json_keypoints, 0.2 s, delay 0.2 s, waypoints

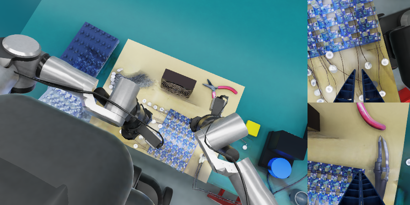R 314 -241 26, 21 2 -98, 9 -100 0, 0. L 212 -31 16, -8 -24 -97, -95 31 0, 12. Camera 147 -111 893, 20 9 -98, 41 -91 0
{"right": {"points": [288.9, -242.7, 143.9, 312.9, -230.6, 26.5, 314.8, -250.5, 26.5]}, "left": {"points": [221.3, -1.9, 132.5, 196.8, -26.2, 16.4, 227.5, -36.2, 16.5]}}

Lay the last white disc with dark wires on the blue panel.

{"right": {"points": [287.3, -242.9, 142.4, 310.5, -230.8, 24.8, 312.3, -250.8, 24.8]}, "left": {"points": [220.8, -2.5, 154.4, 195.6, -26.6, 38.4, 227.0, -36.7, 38.4]}}
